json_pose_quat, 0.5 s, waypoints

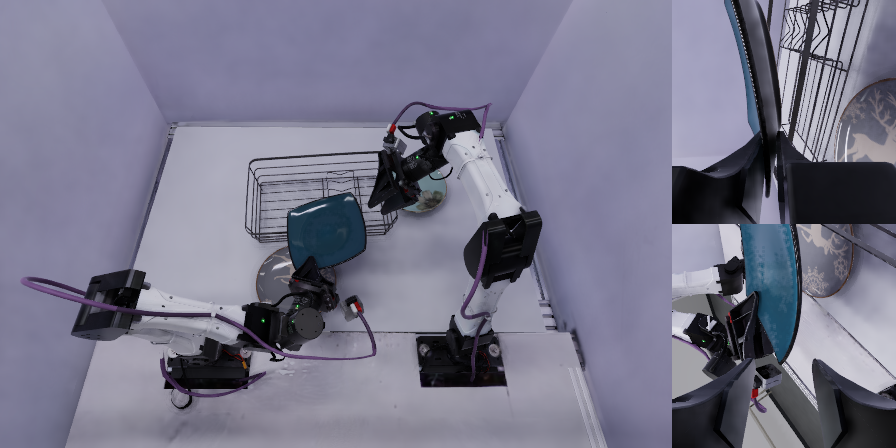R 271 -102 261, -15 76 -63, 14 -61 -78, 45. L 161 46 183, 90 -40 -19, -28 -18 -94, 7. Camera -177 -7 962, 49 0 -87, 0 -100 0
{"right": {"position": [0.271, -0.102, 0.261], "rotation": [0.430, -0.897, -0.093, 0.038], "gripper": 0.045}, "left": {"position": [0.161, 0.046, 0.183], "rotation": [0.270, -0.508, 0.581, -0.576], "gripper": 0.007}}

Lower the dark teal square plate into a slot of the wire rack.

{"right": {"position": [0.264, -0.053, 0.207], "rotation": [0.459, -0.882, -0.078, 0.070]}, "left": {"position": [0.162, 0.048, 0.183], "rotation": [0.283, -0.506, 0.581, -0.571], "gripper": 0.000}}
